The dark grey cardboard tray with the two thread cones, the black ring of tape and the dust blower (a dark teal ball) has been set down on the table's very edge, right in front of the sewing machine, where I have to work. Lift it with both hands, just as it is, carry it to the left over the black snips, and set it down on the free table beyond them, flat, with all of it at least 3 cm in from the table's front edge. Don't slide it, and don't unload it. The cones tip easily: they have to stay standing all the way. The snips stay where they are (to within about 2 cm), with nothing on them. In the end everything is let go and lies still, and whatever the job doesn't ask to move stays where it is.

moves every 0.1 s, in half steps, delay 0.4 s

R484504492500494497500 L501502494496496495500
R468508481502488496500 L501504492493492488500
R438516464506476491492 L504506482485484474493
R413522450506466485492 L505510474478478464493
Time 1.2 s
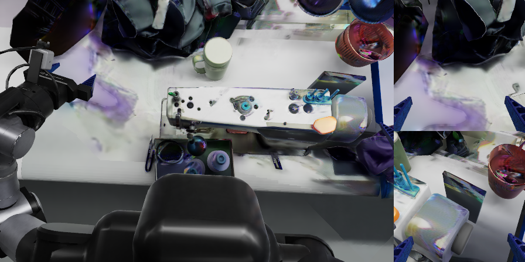C577 R627686304465558573589498545104e615634199 L421689337526560576595499469103e388690241

R391528444510458483488 L506512468473470457488e492494489
R383530440516452481492 L508514464469464451491e485490484
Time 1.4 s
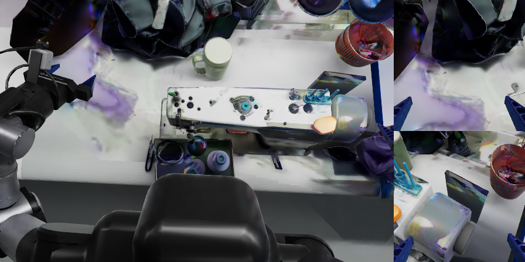C577 R624686303463558572588497548104e614634197 L421690336526560575596495471103e389690241

R384532441518448481487 L507520460464462452487
R389532448520448483491 L509522458463458450491
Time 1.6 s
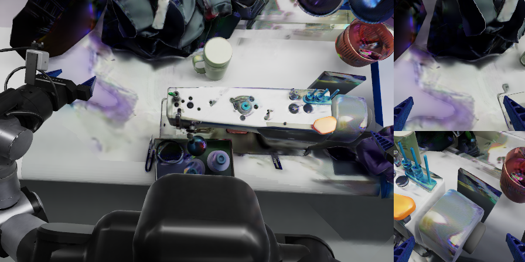C577 R616689298458559569581491558097e613636192 L422691333528563572596480480097e389690241

R399530458522448483487 L512522459461456451487e489494478
R408528464525450484491 L512520459461458454491e480484470
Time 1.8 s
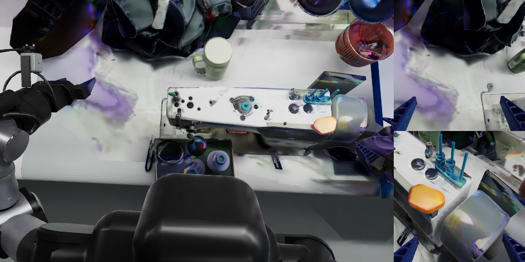C577 R601693290449558563565479573088e610640186 L423693329531567568590457502087e388690240

R420526472525452484487 L509524458461456457488
R425528476526452485491 L512526459458454457492
